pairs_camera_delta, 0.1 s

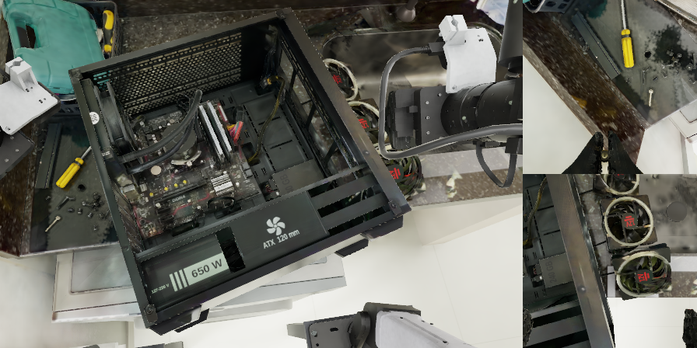R 212 -74 488, -12 -11 99, 99 -10 11, 94. L -358 -38 515, -27 8 96, 73 66 15, 7. Camera 725, 7 -38 -92

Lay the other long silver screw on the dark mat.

R: position x=+0 y=+0 z=+0 | L: position x=-3 y=+16 z=+6 rotation rx=+1.6 ry=+5.1 rz=-0.3 grip=-3
